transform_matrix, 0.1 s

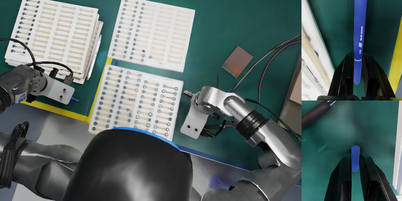R 224 -100 -1, -1 0 -100, 14 99 -1, 9. L 156 333 0, 3 8 -100, -99 11 -2, 9. Camera 100 5 688, 16 5 -99, 28 -96 0
right matrix: -0.990 0.138 -0.014 0.224 0.138 0.990 -0.003 -0.100 0.013 -0.005 -1.000 -0.001; gripper: 0.009
left matrix: -0.111 -0.993 0.027 0.156 -0.990 0.113 0.080 0.333 -0.082 -0.018 -0.996 0.000; gripper: 0.009

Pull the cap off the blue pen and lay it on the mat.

right matrix: -0.989 0.147 -0.014 0.226 0.147 0.989 -0.001 -0.101 0.013 -0.003 -1.000 0.000; gripper: 0.000
left matrix: -0.109 -0.994 0.004 0.150 -0.990 0.109 0.092 0.337 -0.092 0.006 -0.996 -0.002; gripper: 0.000
